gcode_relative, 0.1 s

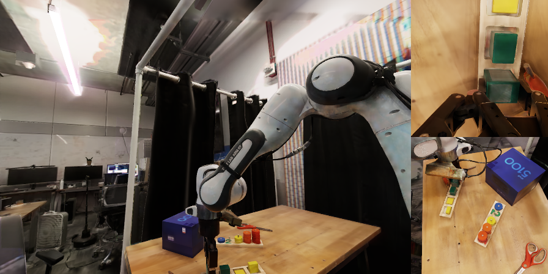R 482 240 33, 0 0 -100, -96 26 0, 37. Camera -74 489 392, 90 -41 14, -40 -91 -4

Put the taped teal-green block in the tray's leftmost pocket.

G91 G1 X0.4 Y-0.5 Z-0.5 A0.2 B0.1 C0.2 S5.8
